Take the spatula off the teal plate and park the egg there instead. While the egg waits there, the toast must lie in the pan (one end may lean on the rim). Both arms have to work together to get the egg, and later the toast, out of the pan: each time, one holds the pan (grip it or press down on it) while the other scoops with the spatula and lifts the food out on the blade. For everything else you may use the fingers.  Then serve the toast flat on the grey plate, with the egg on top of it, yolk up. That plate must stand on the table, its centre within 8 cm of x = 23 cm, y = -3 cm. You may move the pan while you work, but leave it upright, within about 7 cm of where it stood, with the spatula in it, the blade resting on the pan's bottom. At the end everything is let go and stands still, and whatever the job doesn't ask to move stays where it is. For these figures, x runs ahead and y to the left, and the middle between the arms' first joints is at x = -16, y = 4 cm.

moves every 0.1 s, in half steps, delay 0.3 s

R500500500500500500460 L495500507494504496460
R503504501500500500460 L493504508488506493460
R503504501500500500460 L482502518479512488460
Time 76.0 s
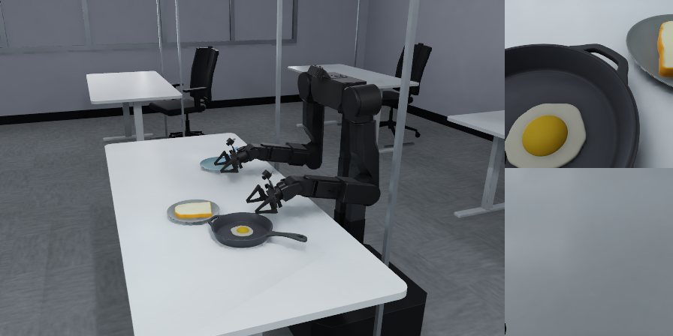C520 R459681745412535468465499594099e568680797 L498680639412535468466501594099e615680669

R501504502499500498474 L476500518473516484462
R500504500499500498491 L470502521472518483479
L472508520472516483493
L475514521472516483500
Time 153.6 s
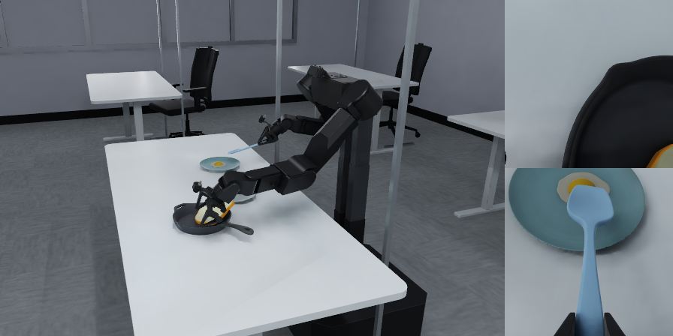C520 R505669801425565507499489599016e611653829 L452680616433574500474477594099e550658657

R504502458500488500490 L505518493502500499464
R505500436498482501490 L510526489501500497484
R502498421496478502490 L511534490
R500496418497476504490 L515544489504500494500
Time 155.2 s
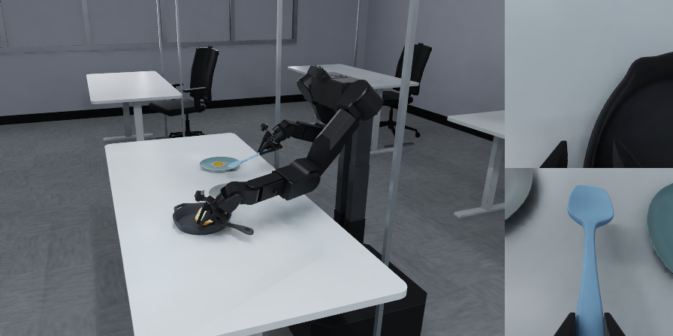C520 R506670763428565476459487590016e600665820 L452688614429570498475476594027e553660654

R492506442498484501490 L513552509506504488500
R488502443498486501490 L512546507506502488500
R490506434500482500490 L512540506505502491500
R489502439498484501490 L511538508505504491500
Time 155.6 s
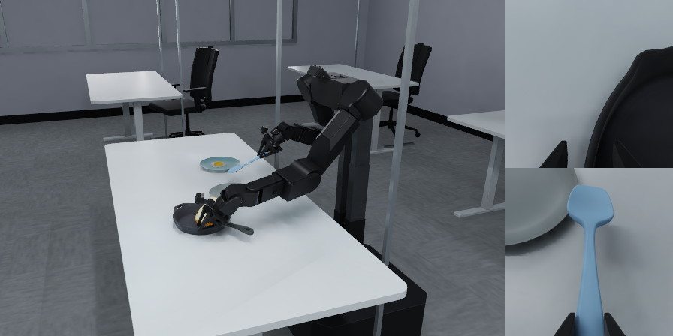C520 R505670752430564467449488585016e592670816 L452691615429571499475476594027e554660654

R486502443498486501490 L512540507504504489500
R490506434500482500490 L512540507504502489500
R489504439498484501490 L509530505504502494500
R486502438498484501490 L505518506503502496489
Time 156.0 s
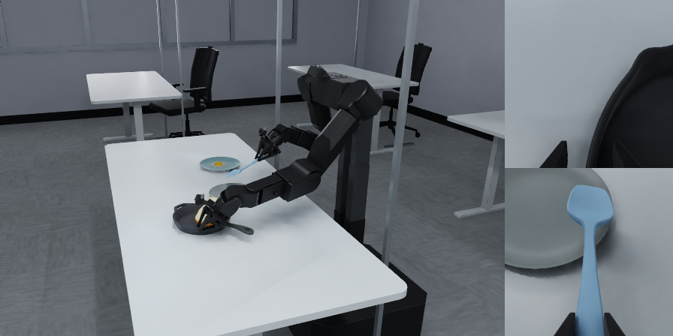C520 R503671741434564460440488579016e584674811 L452692614430571499475476594027e554660653

R488506433499482498490 L504512503503500496489
R487504435497484499490 L500504500502500499494
R488502433496484500490 L500504500502498499484
R490506427499482498490 L502504499502500499484
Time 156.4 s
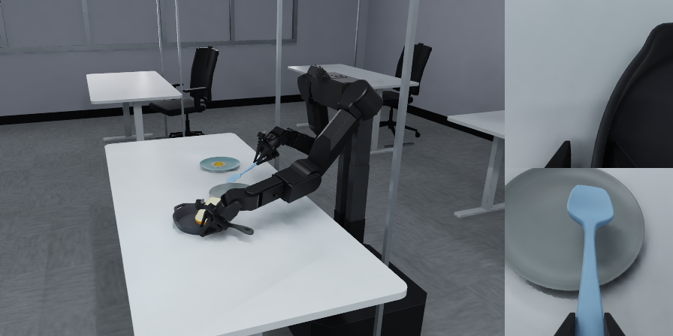C520 R501672730439564453431487571016e576677806 L453695615432573501476476594016e554660652

R488504433497484499490 L501502497499500498492
R488500442498486501490 L502500499499500498492
R493506452499486498490 L502500499500500500492
R495506452498486496490 L501498497
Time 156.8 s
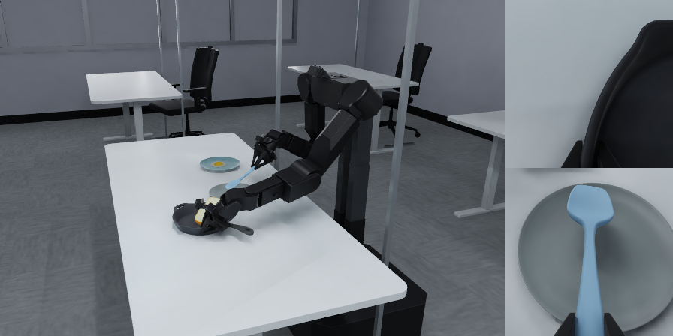C520 R498671717444563446424487564016e568679800 L453695616432573501476476594009e554660652

R492498464497492499490
R496500469497494499490 L502496499
R500502471499494498490 L502494499
R498500472500494500490 L501494497
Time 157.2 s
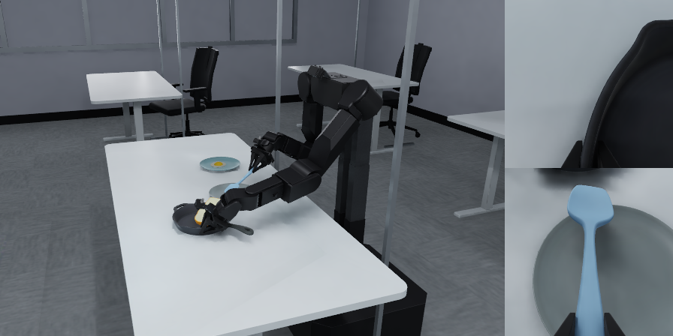C520 R496672710448563443420487558016e561679796 L453695616432573501476476594009e554660652

R497498475498494501490 L501494497
R498500477497494499490 L501492497
R498500483 L501492497
R500498482 L499492498
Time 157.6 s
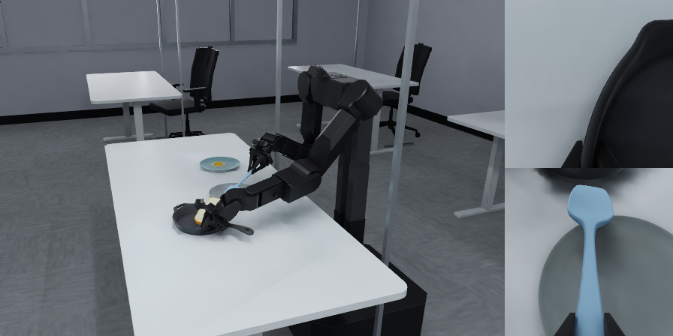C520 R496673707450563441418486556016e559680793 L453695616432573501476476594009e554660652

R501498479499494498490 L499492498
R500498482 L499492498
R497496488 L499492498
R501500493 L499492498
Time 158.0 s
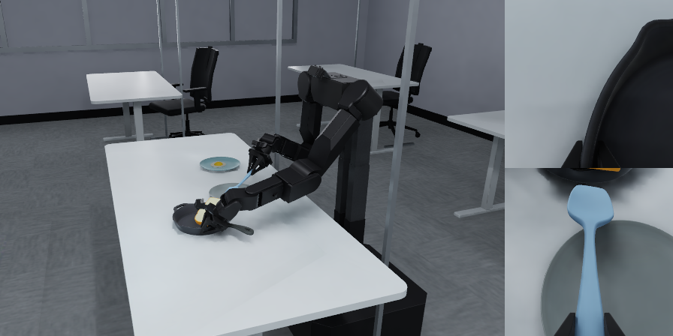C520 R496673705451563440417487554016e557680792 L453695616432574502476475594009e554660652

R502500495 L499494498
R502498495
R502498495
R502498495
R502498495
R501500497
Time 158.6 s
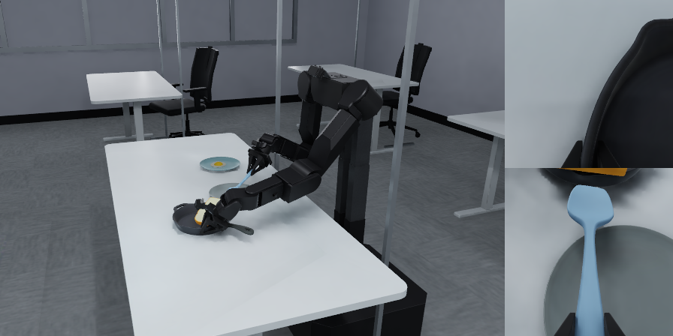C520 R495673704452563439416487553016e556680791 L453695616432574502476475594009e554660652

hold
hold
hold
hold
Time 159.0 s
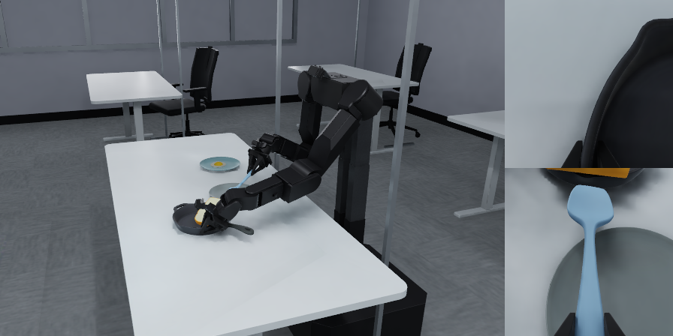C520 R495673703452563439416487553016e556680791 L453695616433574502476475594009e554660652

R501504493501502502490
R504510485
R507518472502504504490
R507526468503506505490
R504522467
R499516474
R486506480
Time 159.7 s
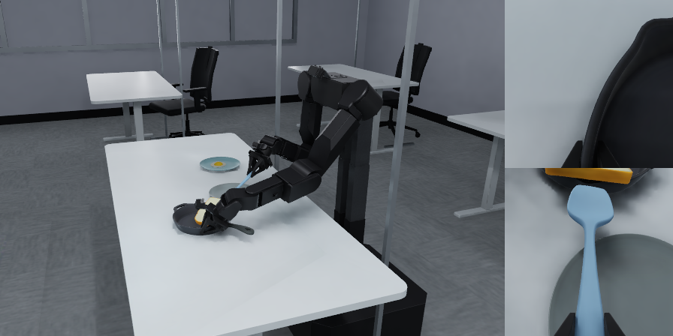C520 R495674698448561440418484555016e557680787 L453695616433574502476476594009e554660652

R479498479
R477494475e465496482
R479500475e462494485
R478506473
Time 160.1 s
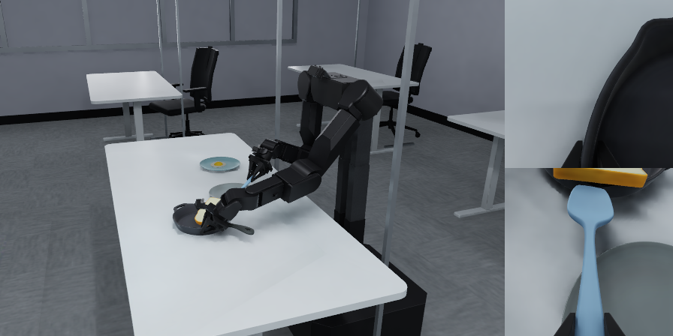C520 R494676693449562440417485554016e556680783 L453695616433574502476476594009e554660652

R474510475
R475512472
R476508467
R476508467e462490481
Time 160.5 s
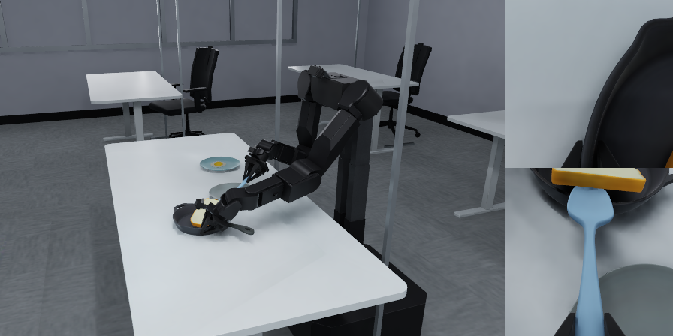C520 R490676688449562441418484555016e550679779 L453695616433574502476476594009e554660652

R474510468e458488482
R476510469
R476514474
R478514468
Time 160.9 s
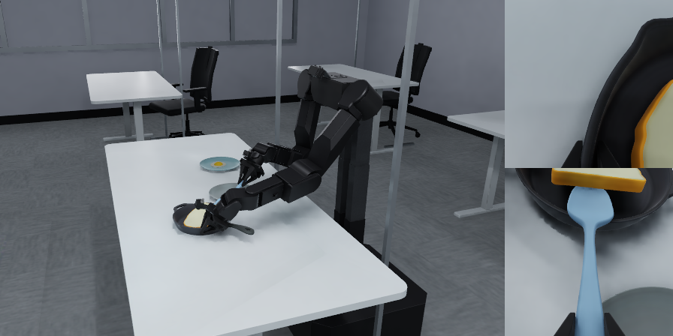C520 R485677681449561440418485555016e545678774 L453695616433574502476476594009e554660652

R478508464e465486477
R477508467e460484481
R478512468
R478516473
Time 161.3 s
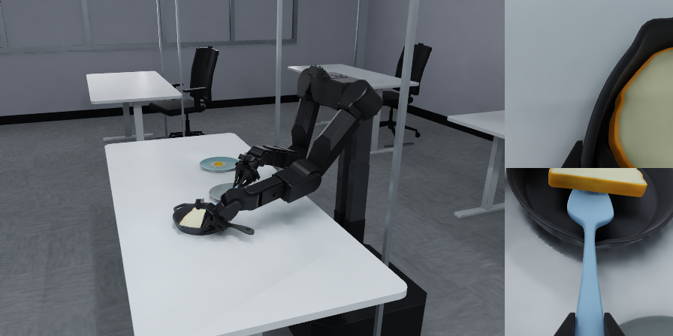C520 R481679675449562440418485555016e539676770 L453695616433574502476476594009e554660652

R480516467
R480508463e465480477
R479508466e459478480
R476512469
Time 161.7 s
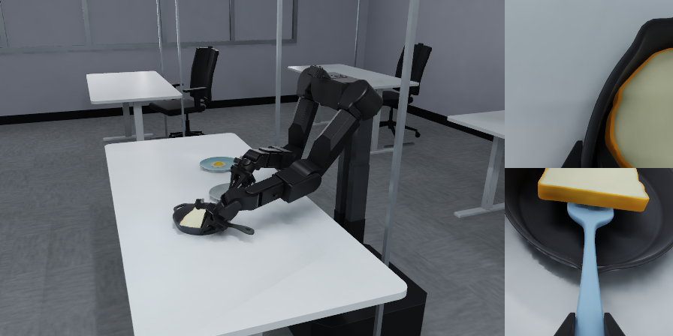C520 R477681669449562441418484555016e533673766 L453695616433574502476476594009e554660652

R476516474
R479516470
R482506467
R484504476e469478486
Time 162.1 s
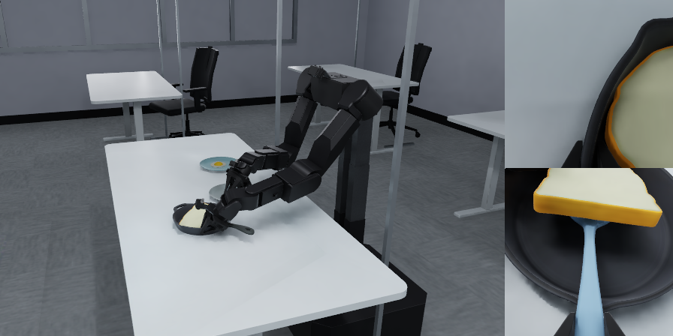C520 R472682663448562441418484555016e527669761 L453695616433574502476476594009e554660653

R489504485e469480495
R495504498501500506490
R494510516496502506490
R501516521492502511490
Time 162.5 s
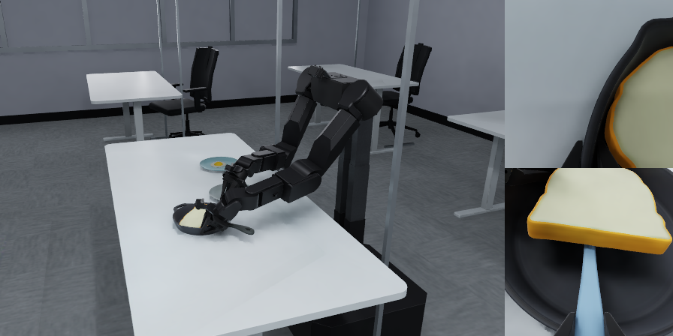C520 R471682656449562440417485554016e524667758 L453695616433574502476476594009e554660653

R507520523490502511490
R514516524489500510490e508514540
R511504523488500512490e504510540
R510498526490500511490
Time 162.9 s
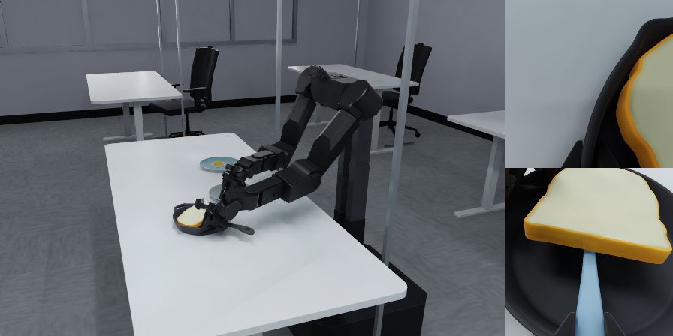C520 R470684657446555436419485556016e523667760 L453695616433574502476476594009e554660653

R511490523489502510490
R515496517492500506490
R510494520495500507490
R505492520495500507490
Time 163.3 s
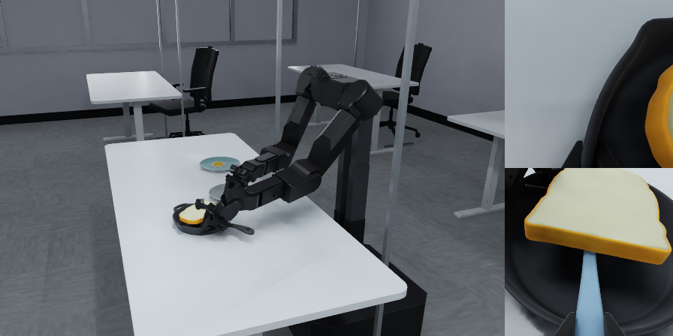C520 R472684660443545432420485558016e525669765 L453695616433574502476476594009e554660653

R508492521495500507490e501504526
R506496517498502505490e497500521
R506496513498500505490
R506494508
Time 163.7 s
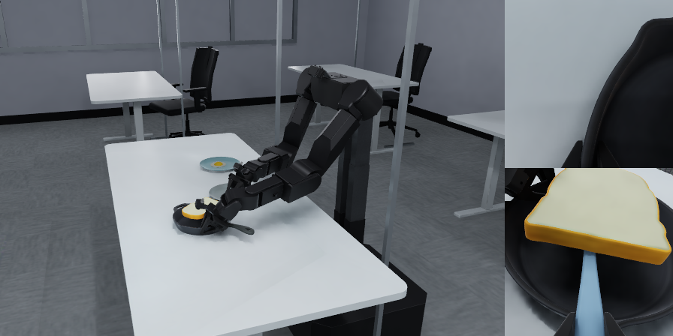C520 R473682662441541430420484558016e527671768 L453695616433574502476476594009e554660653

R506494508
R504500509
R504504509
R503502510
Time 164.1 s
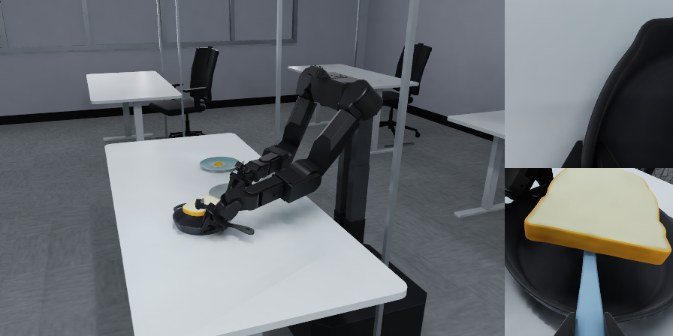C520 R474681663440539430420483558016e526670770 L453695616433574502476476594009e554660653

R504504509
R501502506
hold
hold
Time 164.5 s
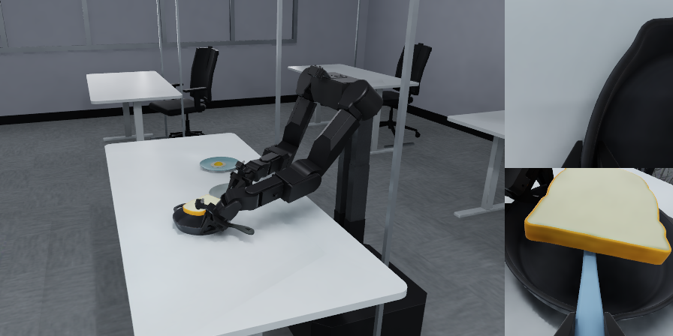C520 R474682664440539430420483558016e526671770 L453695616433574502476476594009e554660653

hold
hold
hold
hold
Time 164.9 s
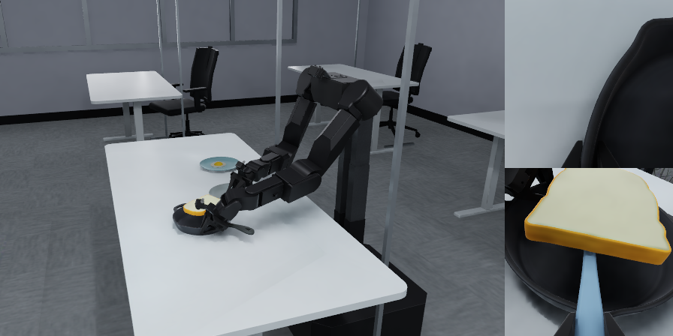C520 R474682664440539430420483558016e527671771 L453695616433574502476476594009e554660653

R503500512498502501490
R508500521498504501490
R519502544500508500490
R526502559502510499490
R530498568501510502490
R527494567499512503490
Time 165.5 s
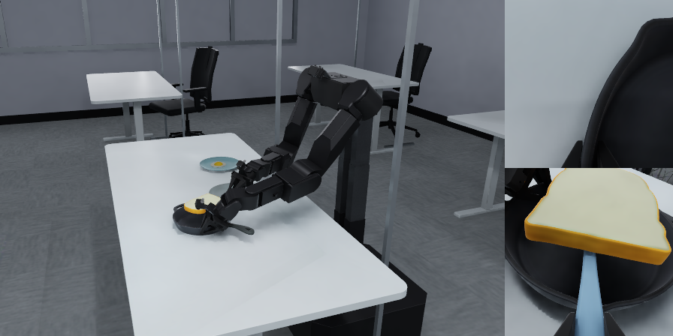C520 R476682668438539431422484561016e529672775 L453695616433574502476476594009e554660653

R527490567499512503490
R525490566500512500490
R524490568500512500490
R521490567499512503490
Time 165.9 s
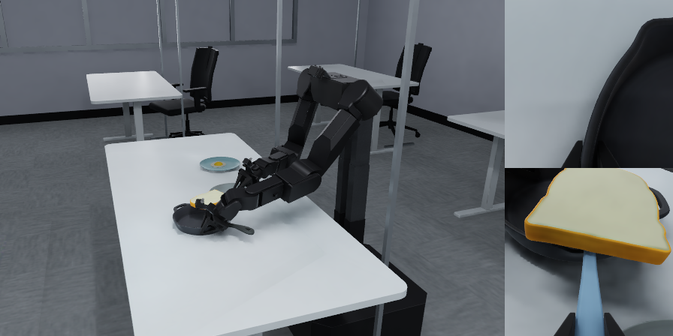C520 R482683681433539437427484567016e537675784 L453695616433574502476476594009e554660653

R524492568499512503490
R524496568501512502490
R524494568501512502490
R521494567501512502490
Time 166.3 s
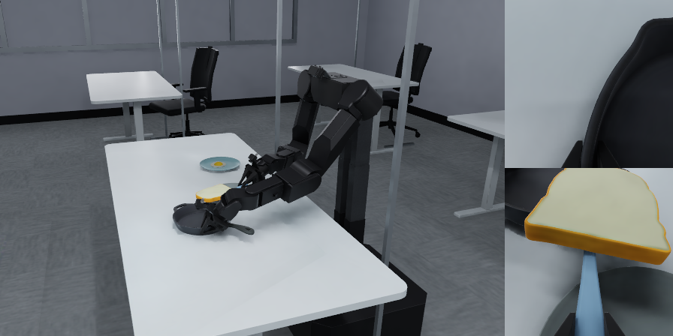C520 R487683694429540442433485572016e545677794 L453695616433574502476476594009e554660653

R521492563502512499490
R521494559504510498490
R521490548505508496490
R520490541509506491490e527498520
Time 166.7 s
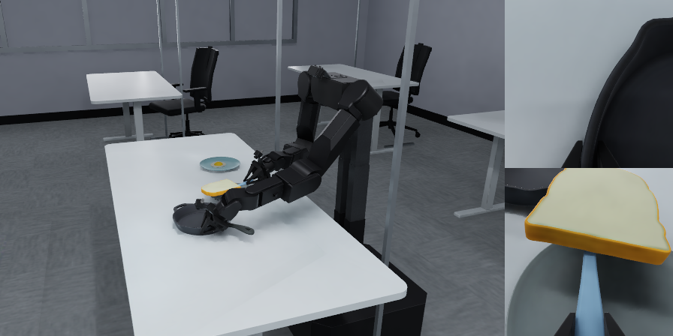C520 R492683707425541449439484577016e552676802 L453695616433574502476476594009e554660653

R516486528510504489490e517500507
R516484519511502486490
R509484509511500486490
R500482504511502486490
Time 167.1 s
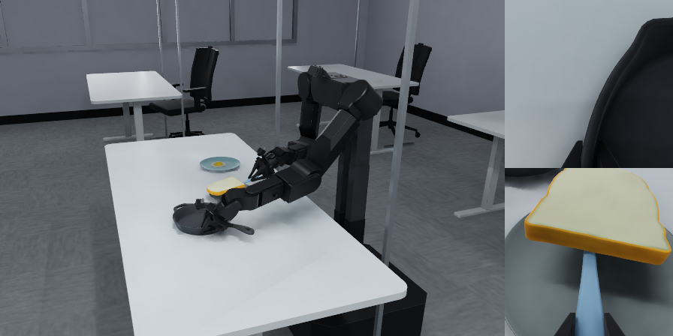C520 R497683716427551455440485579016e556676807 L453695616433574502476476594009e554660653

R488478499511502486490
R481474493509502487490
R483478488505502491490
R488484488502500495490
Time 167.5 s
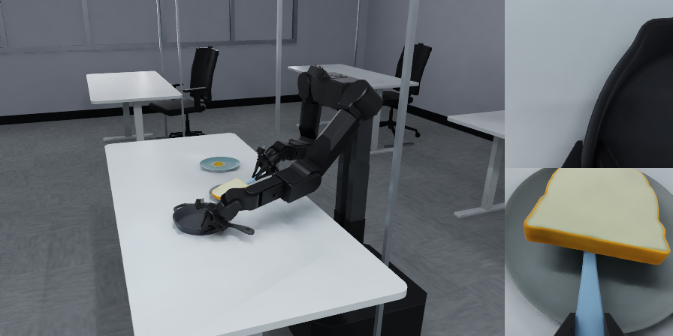C520 R500683718435566461438484577016e555676806 L453695616433574502476476594009e554660653

R501494497
R506494504
R522496514
R533498522
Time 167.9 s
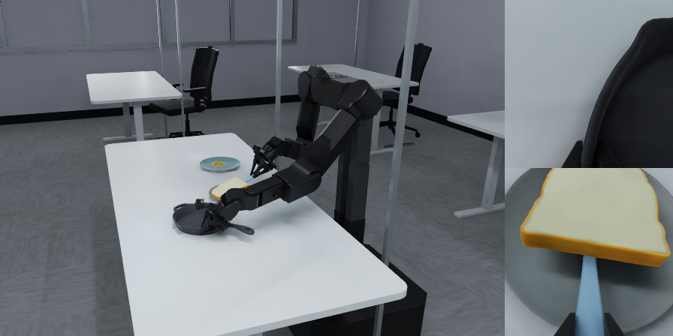C520 R498680718438570464437484576016e552676804 L453695616433574502476476594009e554660653

R539502530
R538500528e547498524
R538498528e551498522
R538500528
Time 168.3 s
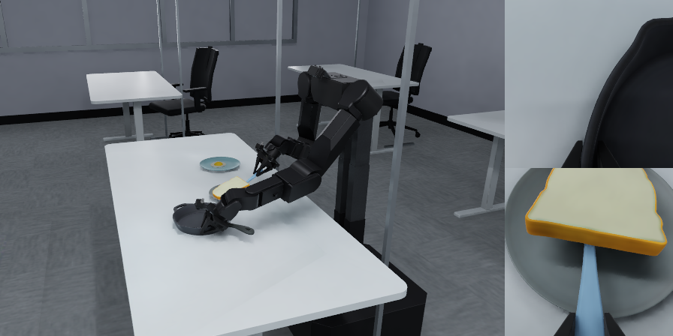C520 R504680721439570463437486577016e556676806 L453695616433574502476476594009e554660653

R534498528
R533498531
R534496530
R537496527
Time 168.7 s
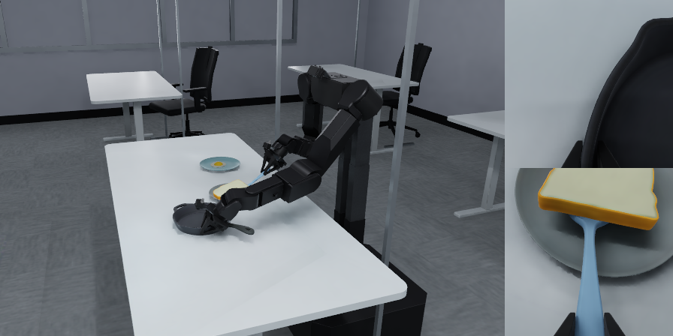C520 R511680726439570463437486577016e564675812 L453695616433574502476476594009e554660653

R536496525
R536496525
R534496526
R534494526
